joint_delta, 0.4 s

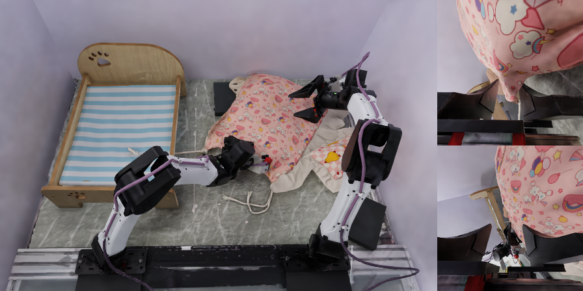R joints -15 121 95 -34 -53 38, 482 -283 162, 51 70 -51, -32 -39 -86, 75. L joints -56 122 72 11 -28 61, 377 -64 65, 78 -31 -55, -56 7 -83, 48. Camera -173 19 969, 52 -3 -86, -2 -100 3

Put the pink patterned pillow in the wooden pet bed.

R500500500500500500499 L501509514497509502452
